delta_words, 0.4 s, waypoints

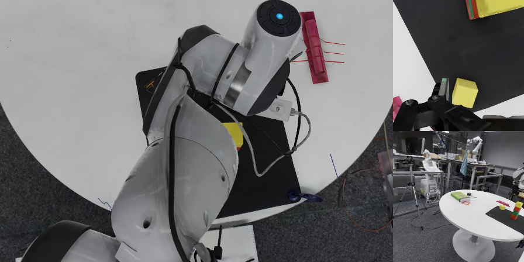R 107 953 266, -4 100 -7, -97 -2 22, 86. Camera 1153, -1 98 18, 100 1 0

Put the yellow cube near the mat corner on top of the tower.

R right 34 down 124 away 91 tipnear 8 cw 15 tipleft 2 open 1
